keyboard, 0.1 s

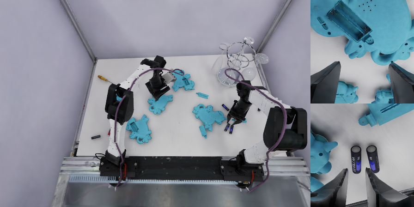R 354 887 369, 0 100 0, 82 0 -58, 22. L -60 849 532, 15 99 7, 49 -1 -87, 61. Camera 934, -6 87 49, 100 6 0

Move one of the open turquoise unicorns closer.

L> d18 f2 w7 i1 e3 l1
